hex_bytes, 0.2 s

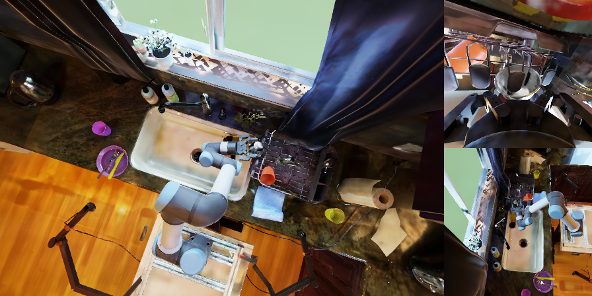R 183 1152 186, 96 -26 -1, 7 21 97, 85. Camera 1271, 0 99 16, 100 0 0

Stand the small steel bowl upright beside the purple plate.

8238027FF800800800017
